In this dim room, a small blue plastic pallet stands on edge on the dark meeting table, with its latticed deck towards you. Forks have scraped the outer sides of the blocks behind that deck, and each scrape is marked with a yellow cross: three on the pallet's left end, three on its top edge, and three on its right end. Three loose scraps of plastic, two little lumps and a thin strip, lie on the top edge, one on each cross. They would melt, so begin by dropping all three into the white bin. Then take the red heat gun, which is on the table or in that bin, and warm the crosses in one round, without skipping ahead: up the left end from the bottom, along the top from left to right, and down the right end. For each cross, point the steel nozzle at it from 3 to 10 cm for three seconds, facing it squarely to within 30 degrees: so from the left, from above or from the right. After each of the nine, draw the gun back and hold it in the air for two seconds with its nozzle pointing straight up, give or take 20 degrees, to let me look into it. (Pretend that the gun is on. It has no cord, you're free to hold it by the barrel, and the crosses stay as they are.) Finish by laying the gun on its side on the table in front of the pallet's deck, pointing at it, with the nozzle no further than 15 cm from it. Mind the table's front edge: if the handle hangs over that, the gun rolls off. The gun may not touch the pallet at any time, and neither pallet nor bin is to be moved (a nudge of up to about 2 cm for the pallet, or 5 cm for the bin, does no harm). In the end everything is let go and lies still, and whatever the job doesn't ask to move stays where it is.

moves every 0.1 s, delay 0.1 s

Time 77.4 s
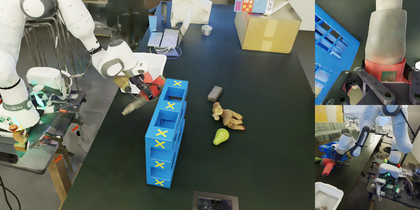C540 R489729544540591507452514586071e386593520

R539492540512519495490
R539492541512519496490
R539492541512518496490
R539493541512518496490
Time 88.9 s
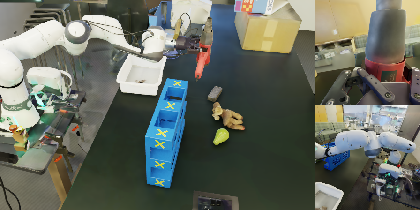C540 R568678590598501482483518403071e404651552

R502499496
R501501495
R501502496
R499502499
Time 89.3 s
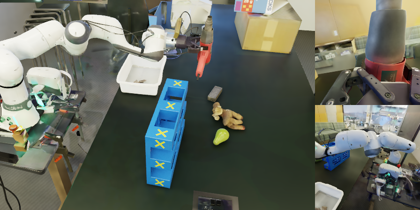C540 R568677589598500482483518403071e404651551

R499502501
R499502502
R499502502
R499502502
R499502502
R499502501
hold
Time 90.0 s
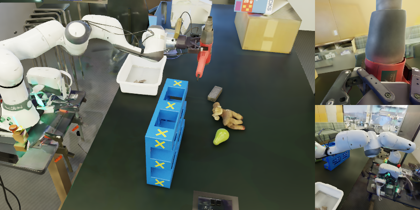C540 R569677589598501483483519403071e404651551

hold
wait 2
R499502499505500502490
R499503500509500503490
R498506498516501504490
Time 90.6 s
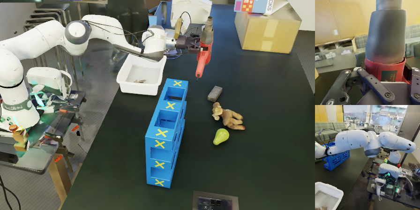C540 R568678590599502483483520404071e404651551

R498508496521502505490
R497511493525503506490
R495513492526504507490
R494515491527504508490
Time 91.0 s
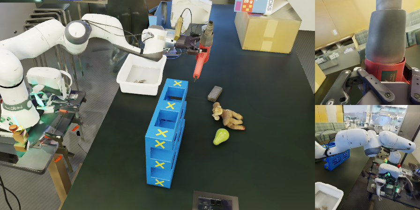C540 R568680590598509483481537409071e404650551

R492517491527505508490
R491519491527506508490
R490521491527507508490
R489523491527507508490
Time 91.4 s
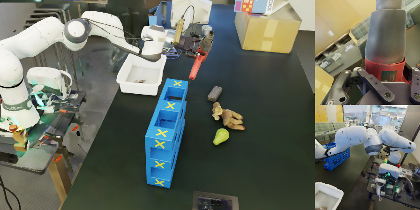C540 R566685589596520482474557422071e404647551

R489524490527508508490
R488525489527508508490
R487525489526509508490
R487526489526510508490
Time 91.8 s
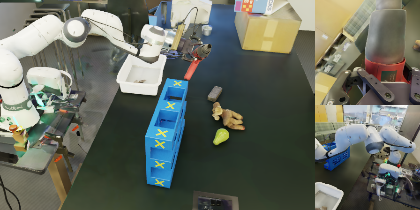C540 R564691589594530482466571438071e403644551

R486527490526511508490
R485528490526511508490
R485529490525511508490
R484530489525512508490
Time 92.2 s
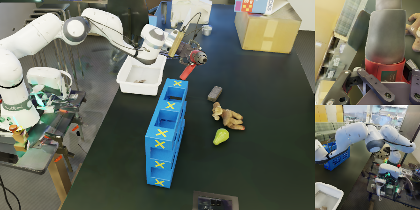C540 R560700587589542482455581464071e403642551

R484530489525513508490
R483531489525514507490
R483531489524514507490
R482532489524515507490
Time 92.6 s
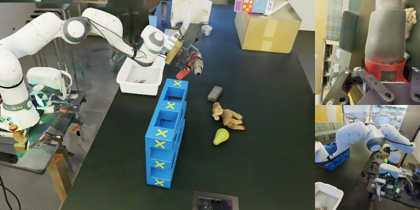C540 R557709585584552482446584489071e403641551

R482531489523514507490
R486523490517511506490
R487520491515510505490
R489517492513509504490
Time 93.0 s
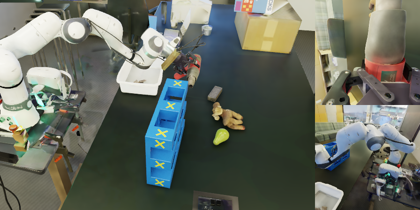C540 R553717583578560483441580512071e403640550

R489515492512509504490
R490514493511508504490
R491512493509507503490
R492510492508507503490
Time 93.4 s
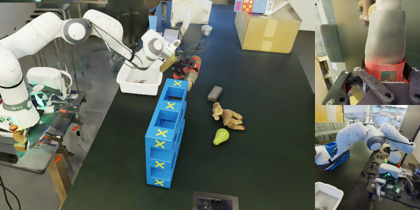C540 R551722582575564484440577523071e404640550

R492510492508506503490
R492510492508506503490
R492510492507506503490
R493507493506505502490
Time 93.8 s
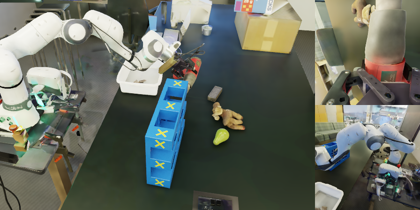C540 R550725582573566484440574530071e404641549

R494504494504504502490
R495502495503503501490
R496501495503502501490
R496501495502502501490
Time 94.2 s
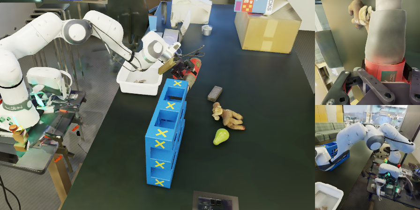C540 R549726581573567484440573533071e404641549

R496501495502502501490
R496501495
R497500496
R498500498
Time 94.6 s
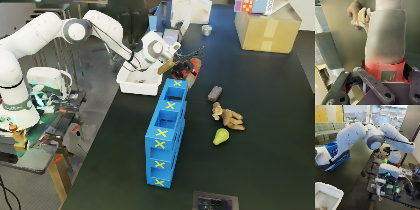C540 R548726580572568484440572535071e404640549

hold
hold
hold
hold
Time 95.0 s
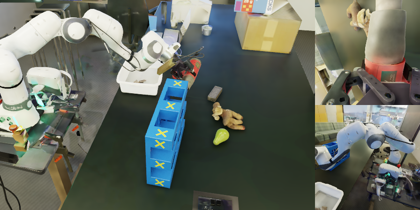C540 R548726580571568484440571536071e404639549

hold
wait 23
R503495502496497499490
R504491504493494498490
R507484507487490496490
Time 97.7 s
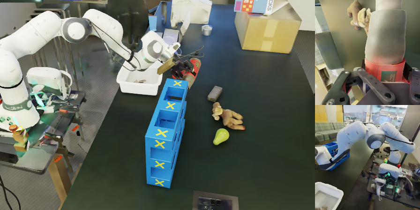C540 R548726580572568484440572535071e404639549

R509478509481486495490
R510475512478484495490
R510475513476484495490
R510475513475485495490
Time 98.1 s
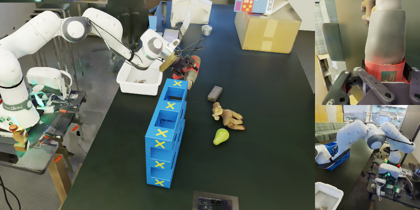C540 R551719582577561483441579515071e403638550

R510476512474485494490
R510477510473486494490
R510477509472487494490
R510477509472488494490
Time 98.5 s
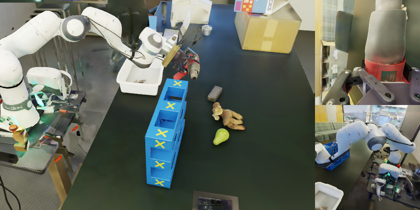C540 R554712586583552483445583488071e402639552

R510477508472489494490
R510477507471491494490
R510477507471491494490
R510477507470492494490
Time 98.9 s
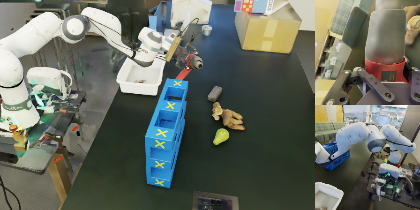C540 R556706589588543482453579461071e401641554

R510477506470493493490
R510478505470494493490
R509478505470494493490
R509479505470495493490
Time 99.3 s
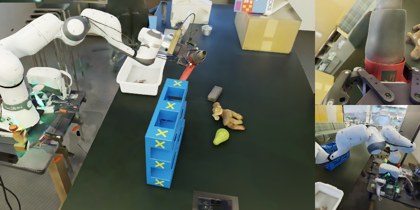C540 R558700591592533481462568437071e401644555

R508480505469495493490
R508480504469496493490
R507481504469497493490
R506482503469498493490
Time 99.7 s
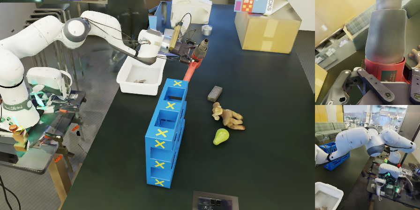C540 R560696593595523480471549418071e401648555

R505483502469499492490
R504486501473500493490
R503488500477501493490
R502489499484501495490
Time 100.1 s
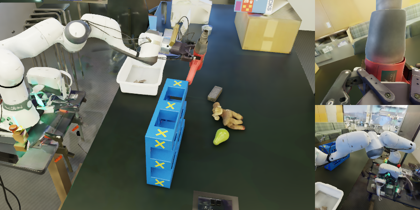C540 R562694594597513479476528407071e401651556

R502490498489502496490
R501489498493502497490
R501489497494503497490
R501490496495503497490
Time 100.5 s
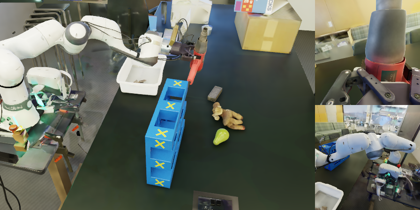C540 R562694595597510479478521405071e401653556

R501490495496503497490
R501493496497503498490
R500496498498502498490
hold
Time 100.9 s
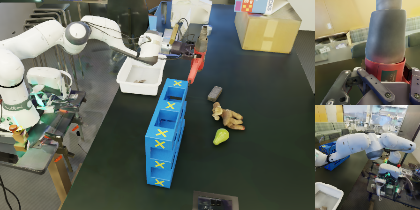C540 R562691594597507477476518405071e401653556

hold
hold
hold
hold
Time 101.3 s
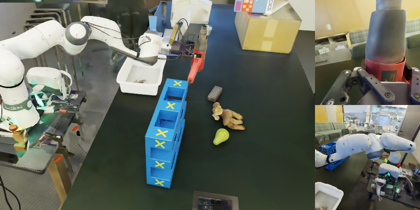C540 R562691594597506477476517405071e401654556

hold
hold
hold
hold
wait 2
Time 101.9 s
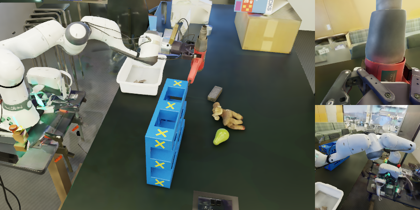C540 R562691594597506476476518405071e401654556

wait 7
R500501500505500500490
R499501499509501500490
R498503498516502499490
R496504497522503498490
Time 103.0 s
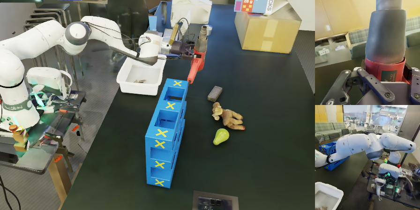C540 R562691593597507476475520405071e401654556

R494505495525504498490
R492507494526504499490
R490509492527505499490
R487509491527505500490
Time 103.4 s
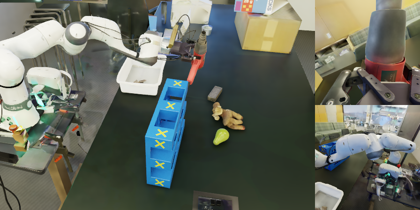C540 R562693593596509475474543414071e401654556

R485509490528505500490
R484509489528505500490
R483510488528506500490
R482511487528506501490
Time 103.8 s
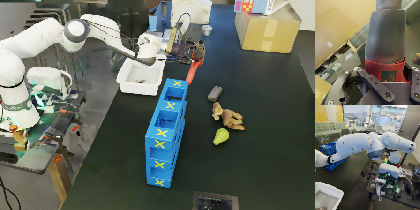C540 R560695591596512473472565429071e399651558

R480512487528506501490
R479513486528506500490
R478513486528507500490
R477514485527507500490
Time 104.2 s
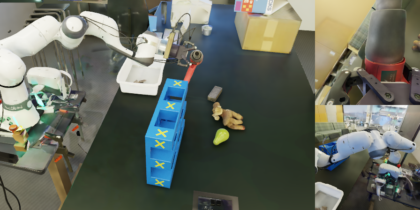C540 R557698588595516472471582450071e397648561

R476514485527507500490
R476514485526507500490
R479511488520506501490
R480510489518505501490
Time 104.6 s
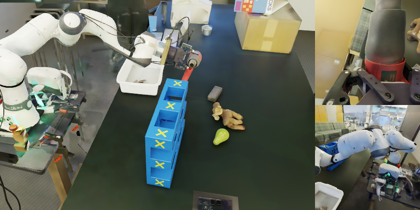C540 R554701585593520470472592473071e395645563

R481509490516504502490
R482508491516504501490
R482508491515504502490
R484506493511503502490
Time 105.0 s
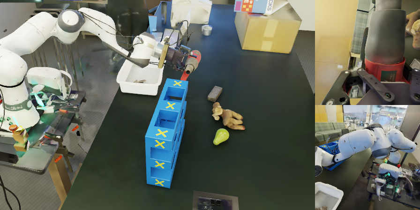C540 R551703583593522470473595487071e393643565

R484507493511503502490
R483507493511503502490
R484507494510503502490
R485505495508502502490
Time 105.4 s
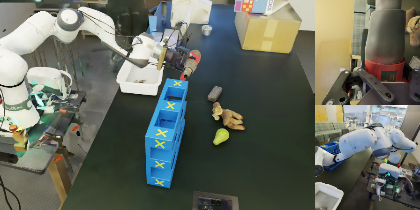C540 R550705582592524469474596496071e392642566

R487503497506501502490
R488502497504500503490
R489502498504500503490
R489502497503500503490
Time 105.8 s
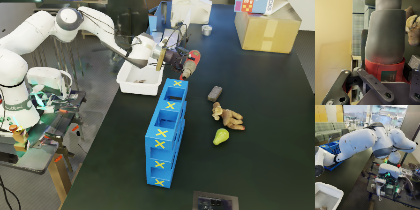C540 R549705581592524469474597499071e391641566

R490502497502501503490
R492502496
R495503496
R498504497
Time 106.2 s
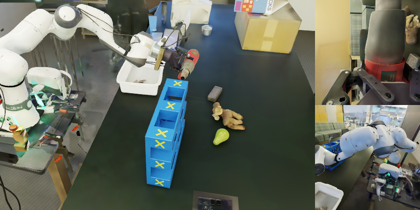C540 R547705581591527469472596502071e390639567

R500503498
R501502500
R502501501
R502500502
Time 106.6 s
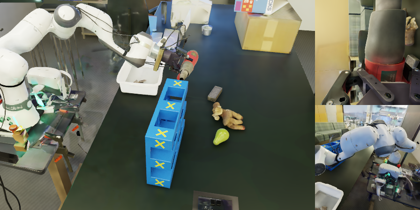C540 R546706580591528469471596502071e389638567

R503499501
R503498501
R503498500
R503499500
R503499500
R503499501
R503499501
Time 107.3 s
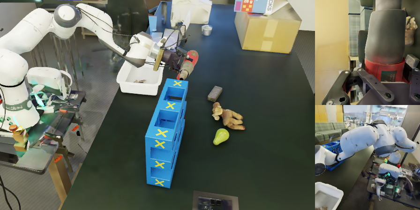C540 R546706580591528469471596502071e390638567

R502499502
R501499501
hold
hold
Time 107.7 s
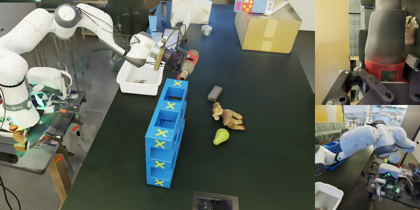C540 R546706581591528469471596502071e390638566

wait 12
R498488495495501501490
R497476489491502502490
R494457481484504504490
R490442476480505506490
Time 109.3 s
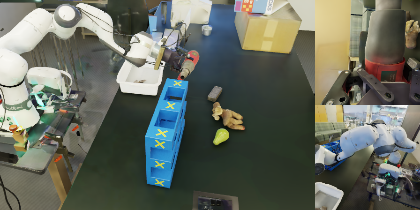C540 R547703579591526467471596496071e390637566

R485435471478507508490
R480436469478508510490
R477441469478508512490
R475447469478509513490
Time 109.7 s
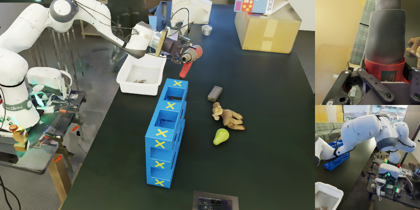C540 R547683572588519456468591474071e388628565

R475452471478509514490
R476455472479510515490
R478458474480510516490
R479459475480510516490
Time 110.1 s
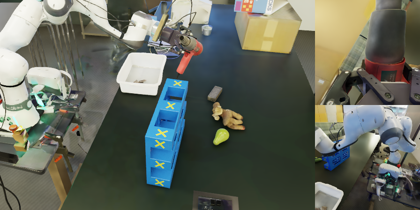C540 R545667564583514446458580457071e385620563

R481461477480510517490
R483462479481509517490
R485465482481509517490
R488466485481509517490
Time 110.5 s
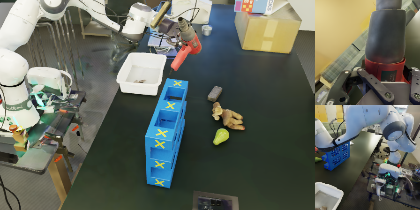C540 R540652555574510433442559445071e383615561

R490469487482510517490
R492471489482510517490
R495476491483510518490
R498479492483510518490
